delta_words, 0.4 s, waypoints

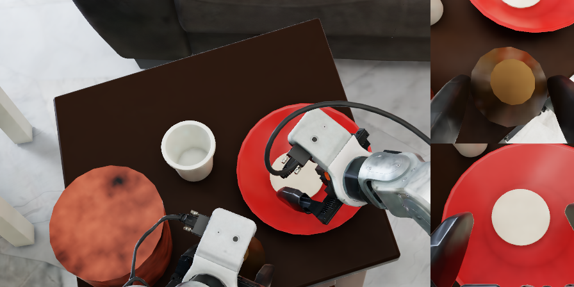R 26 802 331, -56 71 43, 62 1 78, 77. L -58 807 222, 25 78 58, 91 2 -42, 65. Camera 1607, -9 90 42, 99 10 0

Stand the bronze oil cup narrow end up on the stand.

R right 1 tipaway 0 open 1 L right 2 down 7 away 2 ccw 1 tipright 1 close 41
